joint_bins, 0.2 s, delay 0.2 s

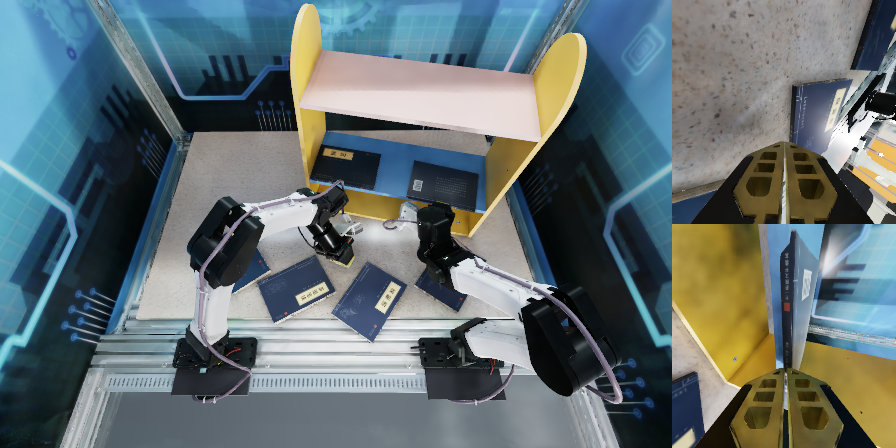R joints 25 72 25 20 45 -75, 341 -276 150, 87 -37 -32, 32 -5 94, 0. L joints -40 119 80 -47 38 -8, 228 -25 41, -36 -49 -80, -45 -66 61, 0. Camera -113 1 849, 50 0 -86, 0 -100 -1

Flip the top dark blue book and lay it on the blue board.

136 115 122 116 136 134 0 128 128 128 128 128 128 0
